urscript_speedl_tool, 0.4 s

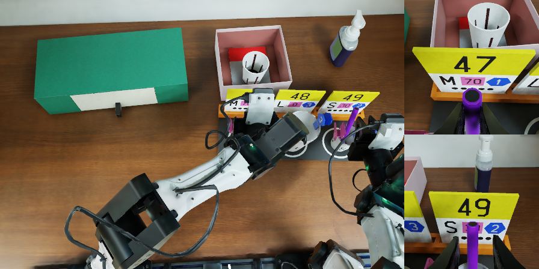R 396 735 312, 3 29 96, 100 -4 -2, 25. L 130 747 344, 0 58 82, 100 -2 1, 12. Camera 897, 1 93 36, 100 -1 0

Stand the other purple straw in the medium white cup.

speedl(in_tool([0.000, 0.000, 0.000, 0.00, 0.00, 0.00]), a=5) # right
rq_move(187) # right
speedl(in_tool([-0.022, 0.000, 0.012, 0.00, 0.00, 0.00]), a=5) # left
rq_move(237) # left
